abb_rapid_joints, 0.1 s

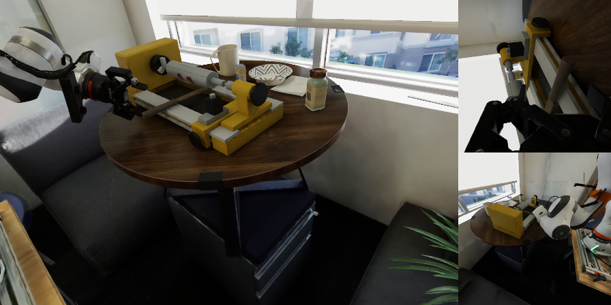R joints 10 11 21 -138 -83 102 63, 512 33 80, 48 -81 -33, -8 33 -94, 89. Camera 218 -588 370, 54 59 -60, 67 -73 -11
MoveAbsJ [9.9,11.4,21.0,-137.8,-83.4,102.1,63.3], vmax, fine, tool0;
g_MoveTo 88.8;

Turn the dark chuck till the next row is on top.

MoveAbsJ [7.9,-2.0,20.3,-144.3,-82.1,118.1,51.1], vmax, fine, tool0;
